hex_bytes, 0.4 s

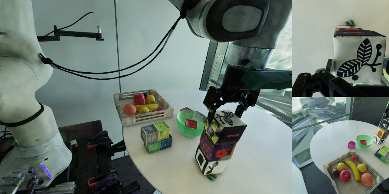R 253 260 363, -1 100 1, -99 -1 -14, 88. Camera 493, 2 47 88, 100 -4 0

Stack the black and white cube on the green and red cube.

8037E94BC800800800002
